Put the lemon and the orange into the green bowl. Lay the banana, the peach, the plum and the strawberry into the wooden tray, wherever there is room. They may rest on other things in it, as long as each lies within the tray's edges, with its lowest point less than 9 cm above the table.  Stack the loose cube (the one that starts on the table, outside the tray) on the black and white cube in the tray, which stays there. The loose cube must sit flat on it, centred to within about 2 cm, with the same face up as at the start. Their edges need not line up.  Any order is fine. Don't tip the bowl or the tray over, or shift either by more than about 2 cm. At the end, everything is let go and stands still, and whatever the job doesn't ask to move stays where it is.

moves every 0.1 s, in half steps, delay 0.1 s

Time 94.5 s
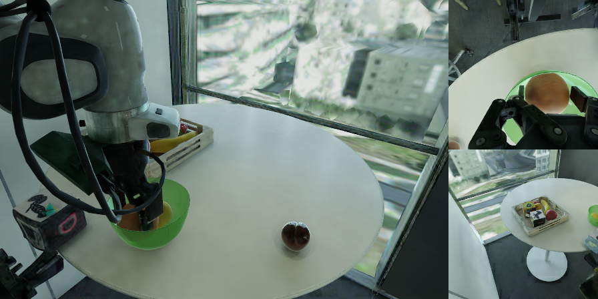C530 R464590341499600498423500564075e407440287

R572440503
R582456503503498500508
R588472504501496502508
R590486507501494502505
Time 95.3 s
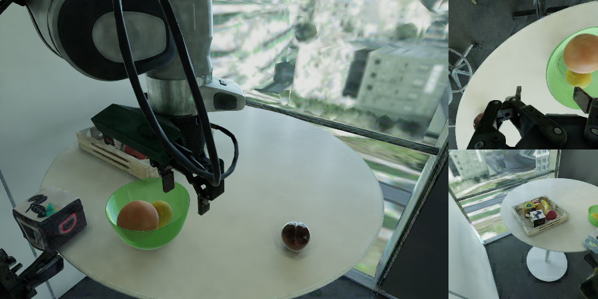C530 R489581340501600499424502565082e412442289

R596516517503496503500
R596516517503496503500
R595516518503494503500
R595514518503494503500
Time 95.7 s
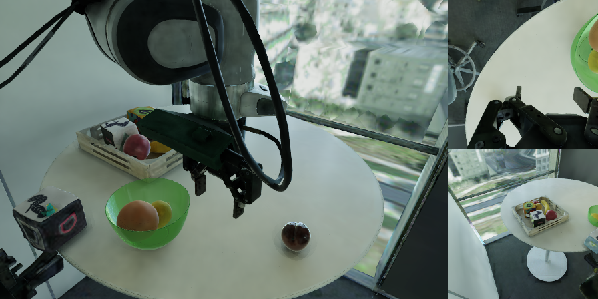C530 R503583340501600498424502565082e420446295

R596514520503496503500
R597514522504496502500
R597516522505496503500
R597518522505494503500
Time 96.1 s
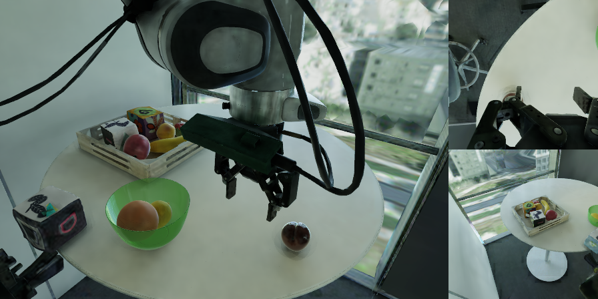C530 R517584340501600498424502565082e428451300

R590518522505494503500
R570516526505494503500
R557516529505496503500
R548514531505496503500
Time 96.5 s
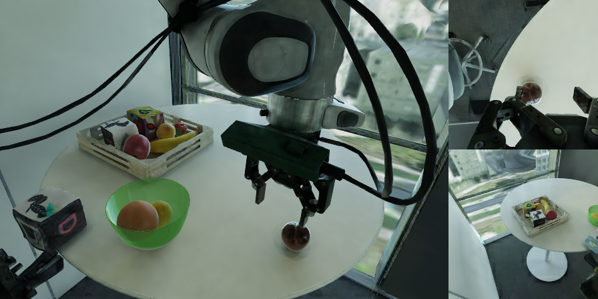C530 R529586339500600497424502565082e435456304

R541512531507496502500
R535510528507494502500
R529508526507494502500
R520506525507494502500
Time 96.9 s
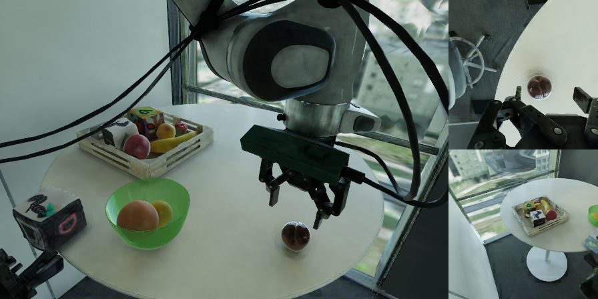C530 R535588340500600496424503565082e439460306

R516508526507496502500
R511510527507496502500
R510512525507496502500
R510514525508496504500
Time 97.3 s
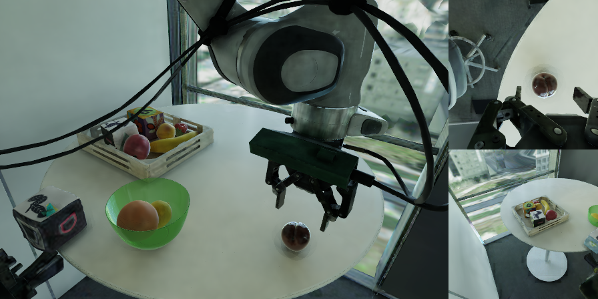C530 R537589340501600496424503565082e441462307

R507510525508496504500
R505506525510494502500
R502500524508494501500
R499498524508494501500
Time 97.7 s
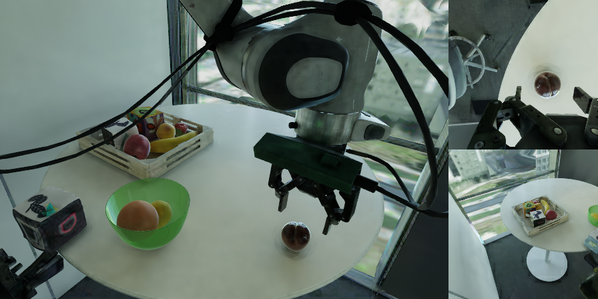C530 R539591340500600496424502565082e442463307

R497498525508496501500
R497498525508496501500
R498498520506496501500
R500498513
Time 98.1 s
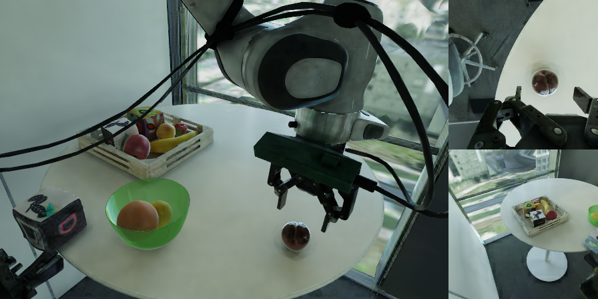C530 R538590343499600499423500564082e442463307

R501500504
hold
hold
hold
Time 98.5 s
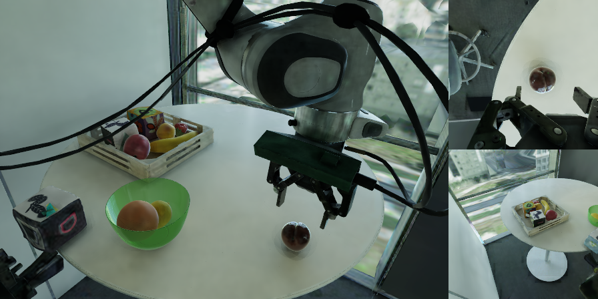C530 R538590343499600499423500563082e442464307

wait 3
R503514500
R506530501
R506552501
R507562499
R508554501
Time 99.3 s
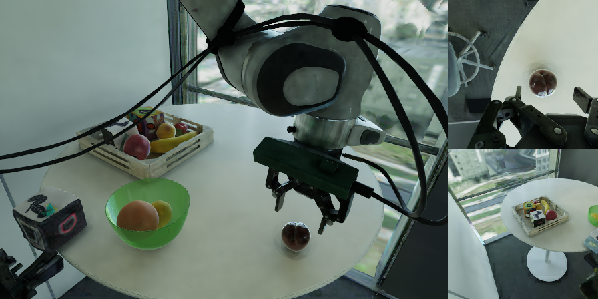C530 R538595343498600499423499564082e444466308

R508550501
R510540502
R511532504
R511522504
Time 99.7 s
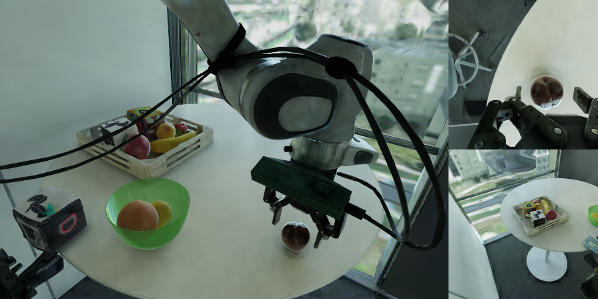C530 R538603343498600499423499564082e446469310

R510518502
R507516502
R507518502
R506518501
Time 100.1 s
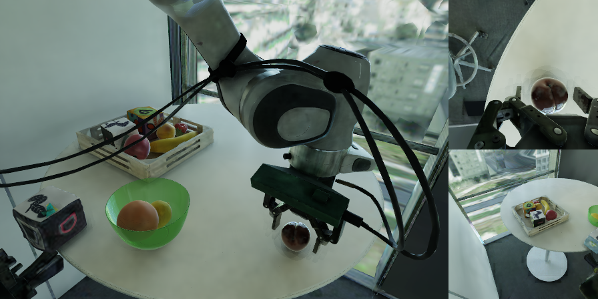C530 R538605343498600499423499564082e447471310

R503510500
R502500499
R502494499
R503494500
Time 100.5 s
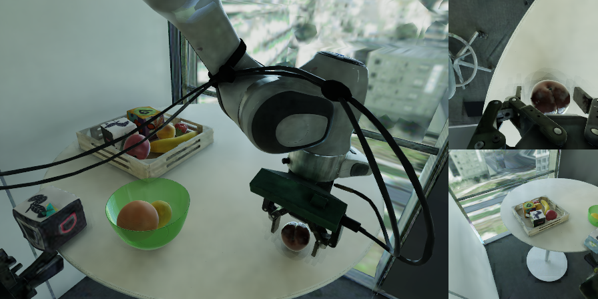C530 R538607342498600499423499564082e448471311

R501494502502500496460
R501494502502500496460
R500494500503500497460
R500494500503500497460
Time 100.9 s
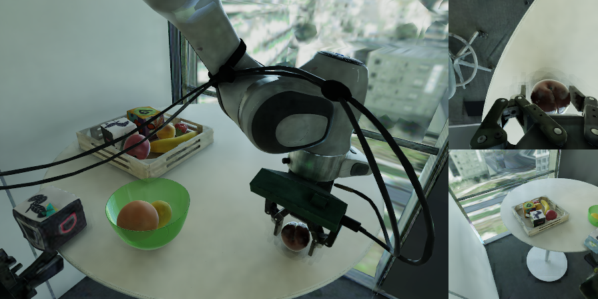C530 R538607343499600499423500564060e448471310

R499494498502500499460
R497496497502500499460
R495496497500500500460
R493496498500500500460
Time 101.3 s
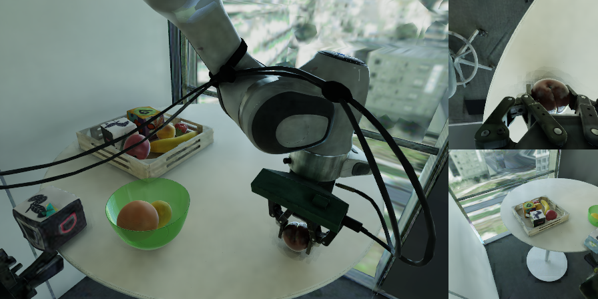C530 R539606343499600500423500564055e448471310

R493496498
R494496499
R496496498
R497496500
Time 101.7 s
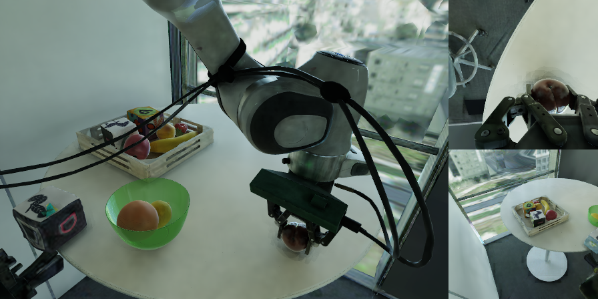C530 R538606343499600500423500564055e448471310

hold
hold
hold
hold
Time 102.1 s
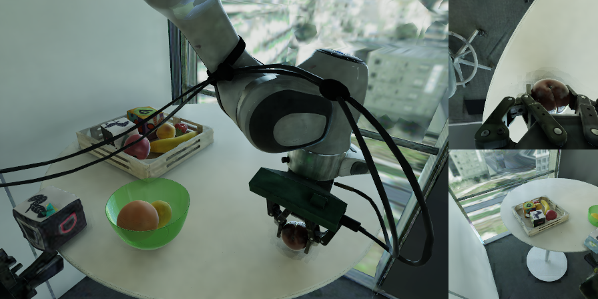C530 R538606343499600500423499564055e447470310

hold
R496486498
R492470499
R479450512500508500490
R465436526498516501490
R447436543498528501490
R432442553497534503490
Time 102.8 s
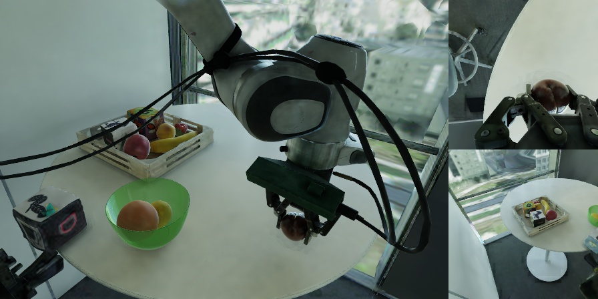C530 R536599346501600502426499567055e443466309

R423456555495538504490
R421466551494540505490
R421472549494542505490
R424476546494544505490
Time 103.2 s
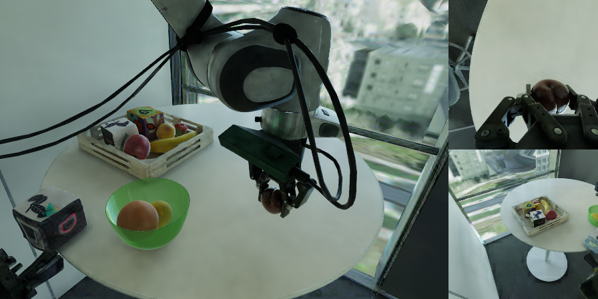C530 R525593357501600503439498579055e436461311

R425478548494544505490
R425480548494544505490
R427482549494544502490
R427484549494546502490
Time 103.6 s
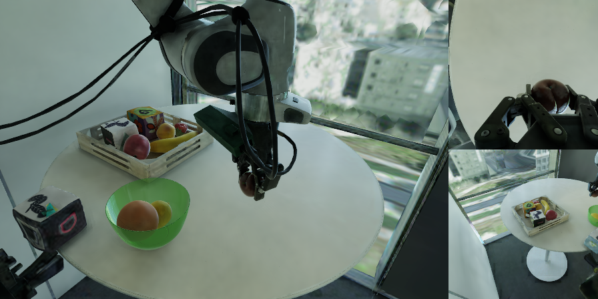C530 R515591367500600502456498590055e430459314

R427484549494546502490
R429484549494544502490
R432484550494544502490
R432484550494544502490
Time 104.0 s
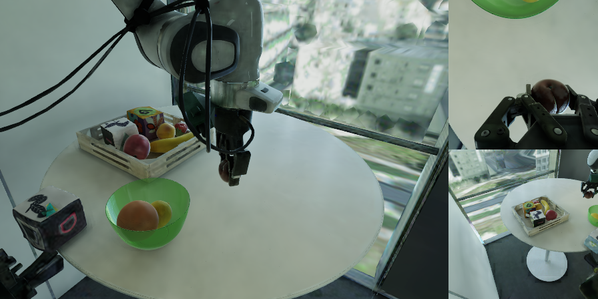C530 R504590376500600502474498597055e425457316

R432484550494544502490
R432484550494544502490
R432482550494544502490
R432482550494546502490
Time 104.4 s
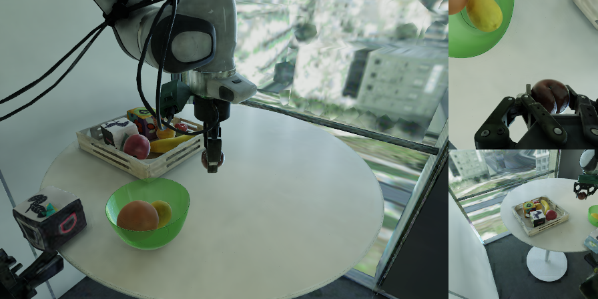C530 R494588386500600503494497600055e419456319

R432482550494546502490
R433484551494544502490
R435486553494544502490
R436488554494544502490
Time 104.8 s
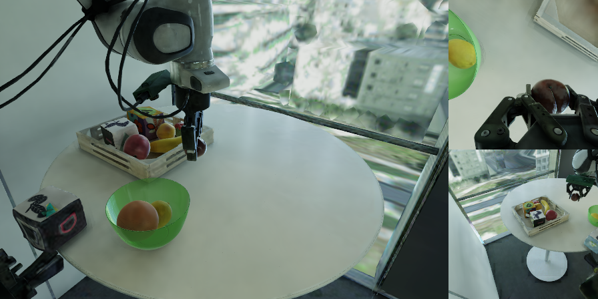C530 R483587395501600503514497599055e415456321

R436490557493546503490
R438494560493546503490
R442502565494544502490
R445512568494544502490
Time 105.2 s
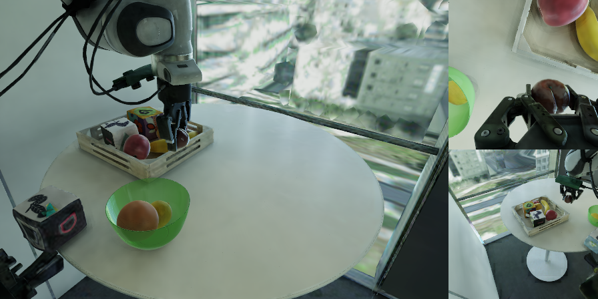C530 R473586402500600503531497595055e411456322

R450532569493542501490
R455546568493540501490
R470564558493534501490
R482572548493526501490
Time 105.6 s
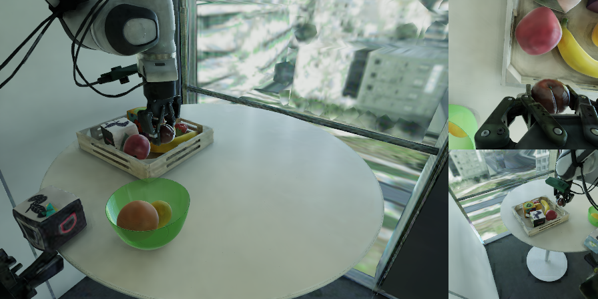C530 R462589412500600503549498587055e407459327

R496568537494520499490
R507562531496514498490
R510554528497510500490
R510546525499508498490
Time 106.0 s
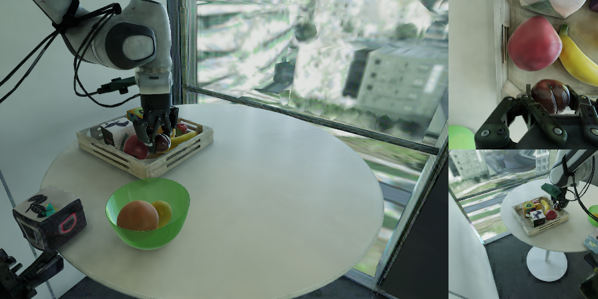C530 R461597413499600500554500584055e407463332

R507538525499506498490
R509534521499506498490
R509534518499506498490
R508532519500506500490
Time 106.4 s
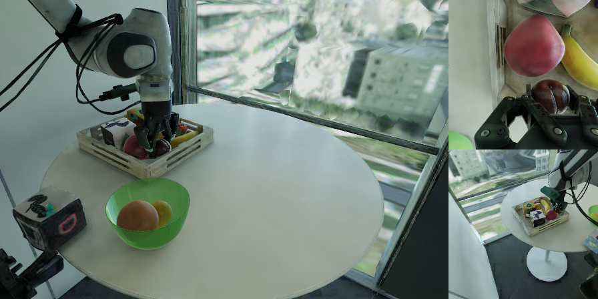C530 R460601414499600500554500584055e407466335

R508530517500506500490
R507522515
R506516513
R506510513
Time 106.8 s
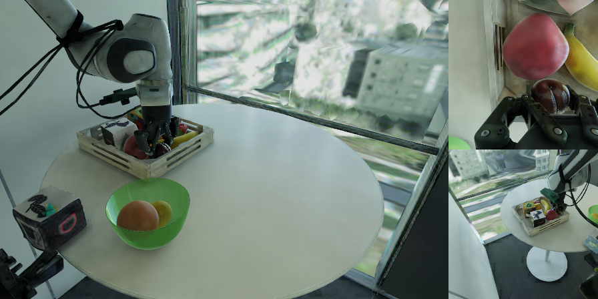C530 R460603414500600500555500584055e407467335

R506510513
R506510513500504500514
R506510513500506500511
R506510513500506500511
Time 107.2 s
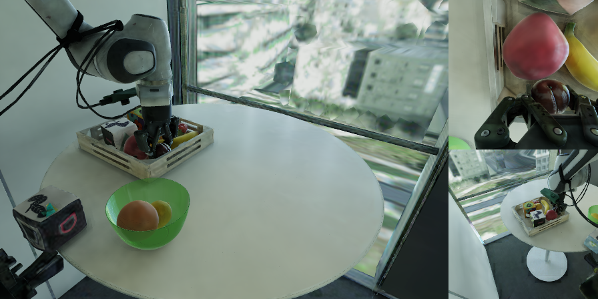C530 R460603414500600500555500584060e407467336

R506510513500504500505
R506510513
R505508509
R504504505
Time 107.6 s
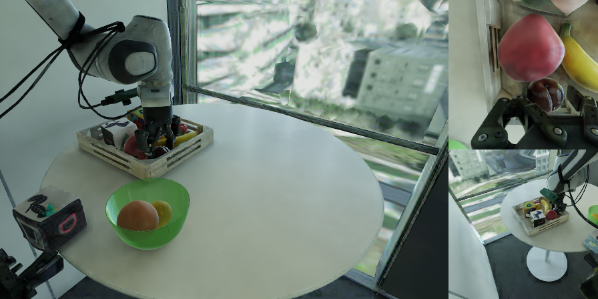C530 R461604415500600500556500583066e407468336

hold
hold
R496496498
R495496497
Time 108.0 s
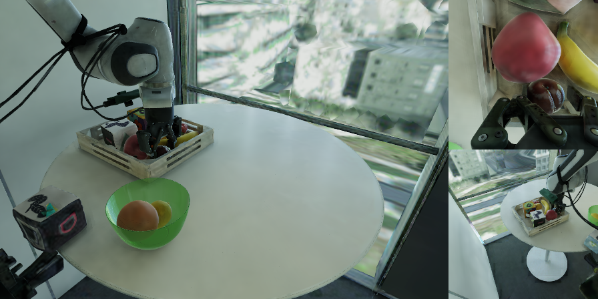C530 R462605416500600500557500582066e408469337

R496496495
R496496495
R496496495
R496496495
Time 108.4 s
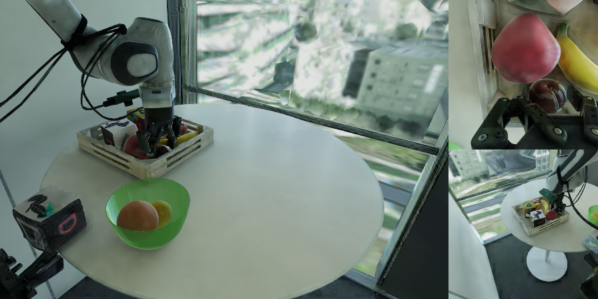C530 R461605416500600500556500583066e408469337

R496496495
R496496495
R496496495
R497496497
R497496497
R499496498
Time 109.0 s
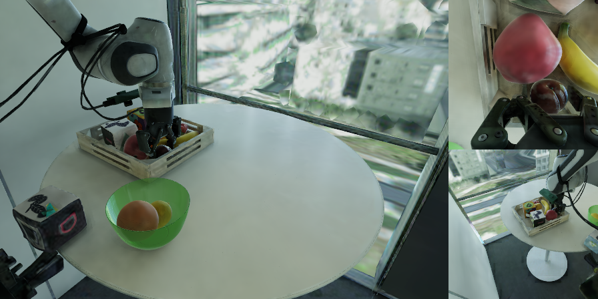C530 R461605416500600500556500583066e408469337

hold
hold
hold
hold
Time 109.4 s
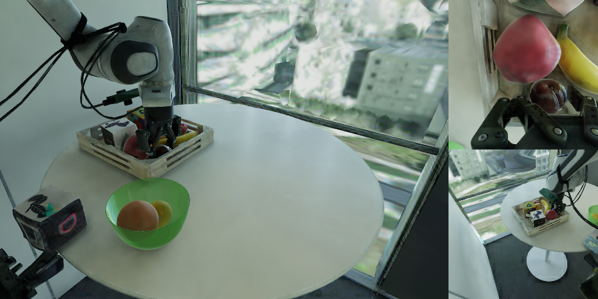C530 R461604415499600500557500582066e407468336

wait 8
R499484496
R497468490
R491444482500492500500
R486424473499486498500
R478418456499470498500
R469420443499458498500
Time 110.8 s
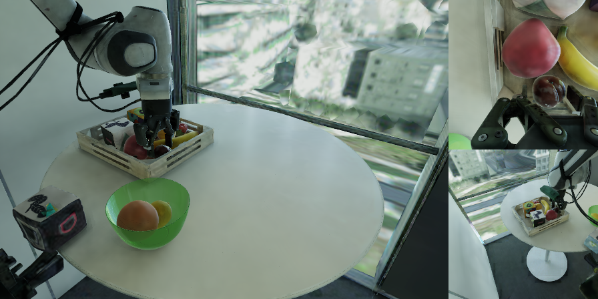C530 R460596414499600501553500585066e407463332

R462436428499450498522
R457448419499446498522
R456460417499444498520
R456468420500442497511
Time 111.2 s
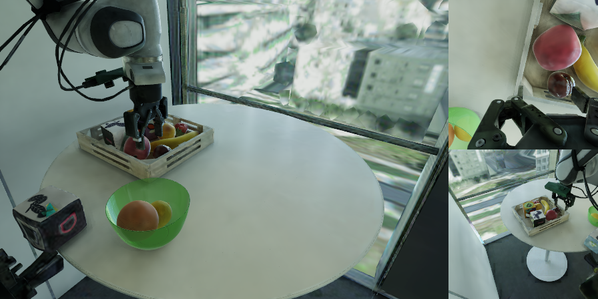C530 R454588404498600499532501595086e405454322

R457474424502440496500
R456478427505440496500
R457482432505440496500
R459482433505442496500
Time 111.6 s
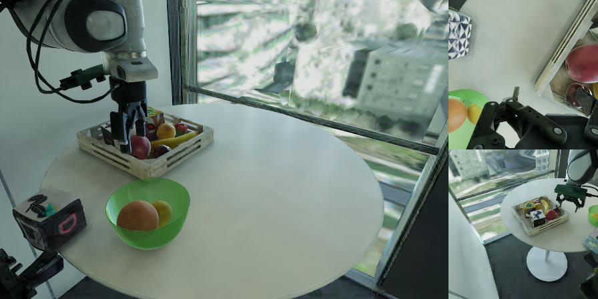C530 R447585392498600498504503600088e403448311

R461484433506442495500
R461484433507442497500
R461484433507442497500
R463484435507440497500
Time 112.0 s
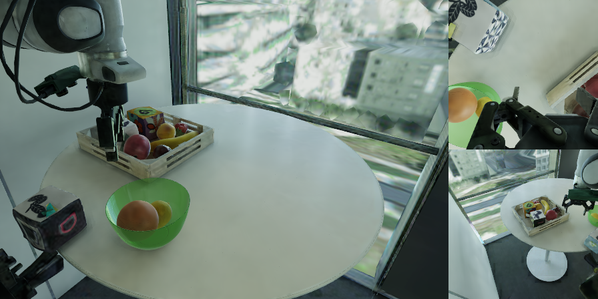C530 R441583381498600497477502597088e402443301

R466482435507440497500
R467482437507442497500
R467482437507442497500
R467484437507442497500
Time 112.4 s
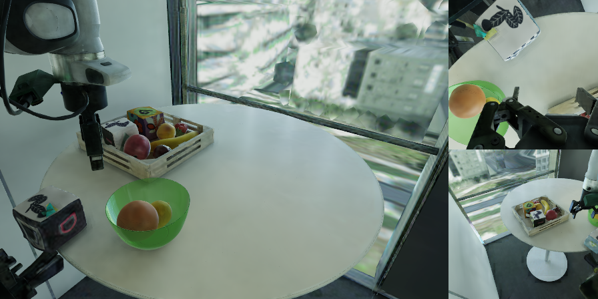C530 R434582370498600496451502587088e400440290

R467484440509442498500
R467484440509442498500
R468484441510442497500
R473486445510446497500
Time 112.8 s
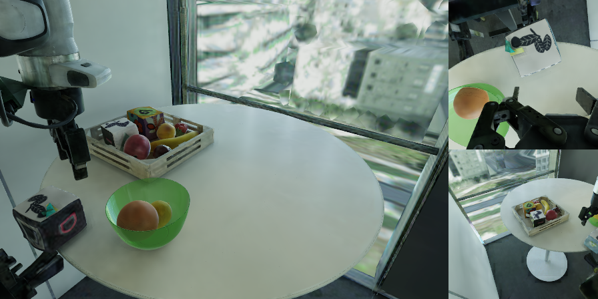C530 R428581360498600496429501570088e399438278

R483486463510458497500
R488488469510464497500
R494490477509468495500
R496492480507470497500
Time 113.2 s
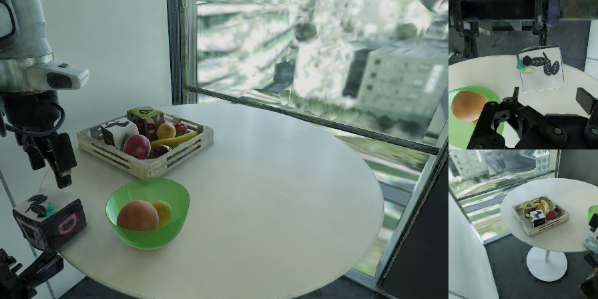C530 R423581352498600497417500555088e398438268

R499494486507474497500
R504494492507480497500
R507496497507484497500
R509500498506486498500
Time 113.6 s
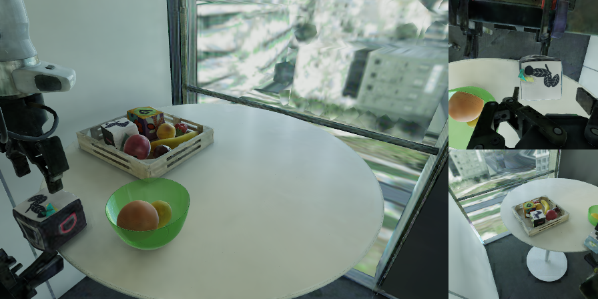C530 R420581348498600497412500547088e397439263

R510502500506486498500
R510504500506486498500
R513504503507488497500
R516500507507492497500
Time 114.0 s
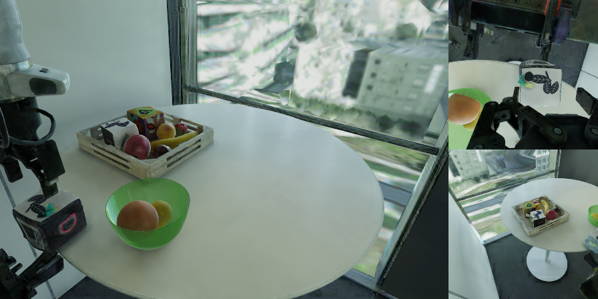C530 R419582346498600496409500542088e397439262

R517498512507494497500
R520496515507496497500
R521496516507496497500
R521496516507496497500
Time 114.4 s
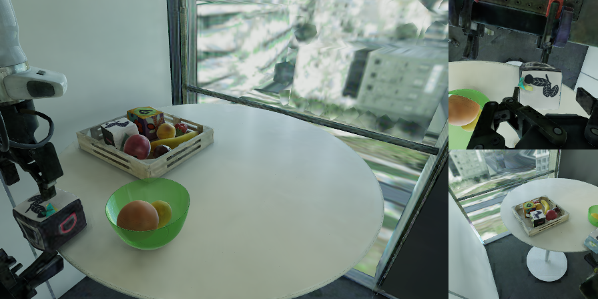C530 R419582346498600497409500541088e397439261

R517496512506498498500
R512498508
R507500505
hold
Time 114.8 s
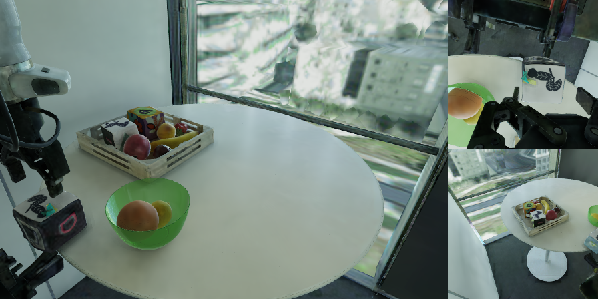C530 R421582347499600500408499540088e397439261

hold
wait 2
R501518507
R502532512
R500546510
